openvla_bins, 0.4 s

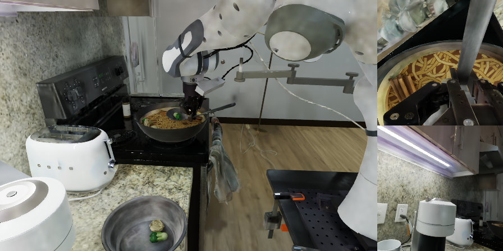R 15 -33 974, 0 85 52, -66 39 -64, 19. Camera 491, 0 -91 -41

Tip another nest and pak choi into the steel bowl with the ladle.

116 111 133 136 95 80 0
